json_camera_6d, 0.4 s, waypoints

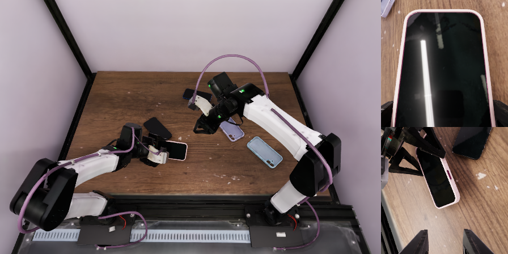R 27 4 760, -58 41 70, 43 -58 69, 26. L -113 92 874, 67 4 74, -15 99 7, 75. Camera 845, 1 -54 -84
{"right": {"position": [0.027, 0.004, 0.760], "rotation": [-0.689, -0.707, -0.160, 0.433, -0.578, 0.692], "gripper": 0.026}, "left": {"position": [-0.113, 0.092, 0.874], "rotation": [0.731, 0.159, -0.664, -0.148, 0.986, 0.073], "gripper": 0.075}}

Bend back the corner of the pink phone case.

{"right": {"position": [0.021, 0.014, 0.774], "rotation": [-0.691, -0.709, -0.143, 0.441, -0.570, 0.694], "gripper": 0.026}, "left": {"position": [-0.103, 0.055, 0.857], "rotation": [0.665, 0.279, -0.693, -0.168, 0.960, 0.226], "gripper": 0.058}}
